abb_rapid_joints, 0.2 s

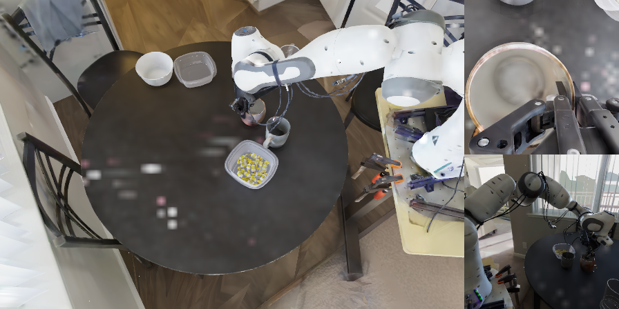R joints 8 55 -30 -80 43 118 9, 690 -125 79, -3 22 -97, 70 70 14, 8. Camera 680 552 1053, 4 -46 -89, -100 -7 -1
MoveAbsJ [8.3,54.6,-29.9,-79.9,42.5,118.4,9.4], vmax, fine, tool0;
g_MoveTo 8.3;

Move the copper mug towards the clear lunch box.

MoveAbsJ [8.4,54.4,-30.1,-80.1,42.4,118.3,9.1], vmax, fine, tool0;
g_MoveTo 0.3;
